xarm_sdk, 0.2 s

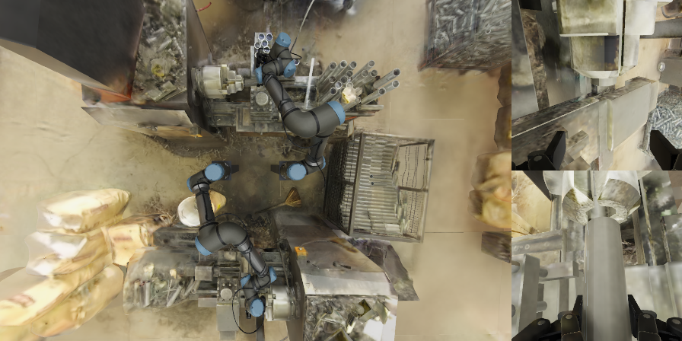R 638 -22 1055, -20 42 -88, 97 -4 -24, 46. L -935 60 1121, -65 20 -73, -74 3 67, 87. Camera 51 10 2105, -4 -1 -100, 0 -100 1
right.set_servo_cartesian([637.5, -21.7, 1055.2, -165.0, -23.7, 81.6])
right.set_gripper_position(444)
left.set_servo_cartesian([-934.7, 60.3, 1121.5, 137.5, 7.6, -99.0])
left.set_gripper_position(842)

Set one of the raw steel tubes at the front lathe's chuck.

right.set_servo_cartesian([637.9, -16.8, 1054.8, -165.0, -23.6, 81.5])
right.set_gripper_position(61)
left.set_servo_cartesian([-934.7, 60.3, 1121.5, 137.5, 7.7, -99.0])
left.set_gripper_position(847)
